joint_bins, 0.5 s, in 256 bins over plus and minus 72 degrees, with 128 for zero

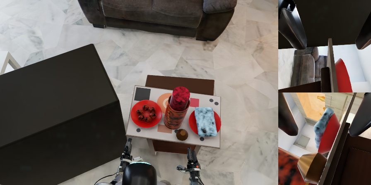R joints 8 -45 43 18 -52 29 -48, 249 -258 774, 100 5 -1, 2 -45 -89, 77. L joints -1 10 -37 28 69 20 39, 291 72 751, 99 -17 0, 0 0 100, 78. Camera -102 -10 2057, 48 3 -88, 3 -100 -1

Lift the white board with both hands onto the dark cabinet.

124 132 124 142 144 101 121 255 128 128 128 128 128 128 128 255
